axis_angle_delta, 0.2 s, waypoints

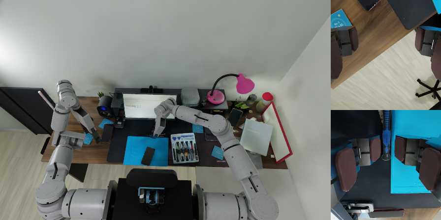R 553 68 39, 1 30 -95, -100 8 2, 33. L 436 449 219, -10 -1 -99, -64 -76 7, 102. Camera -104 -39 1334, 57 1 -82, 3 -100 1

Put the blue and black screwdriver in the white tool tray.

right position: 0.2 0.1 -0.2; rotation: 0.74 0.03 0.68 0.4; gripper: 3.2
